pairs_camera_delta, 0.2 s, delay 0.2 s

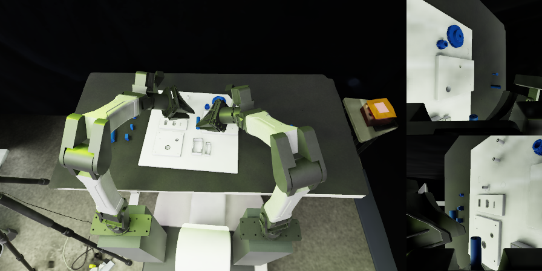R -13 -33 903, -78 -3 62, 54 45 71, 11. L -52 -78 913, 81 0 59, 53 -42 -73, 34. Camera 878, -1 -52 -85

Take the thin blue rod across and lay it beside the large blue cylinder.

R: position x=+0 y=+0 z=+0 grip=-11 | L: position x=+2 y=+3 z=-2 rotation rx=-0.9 ry=+0.9 rz=-0.1 grip=-1
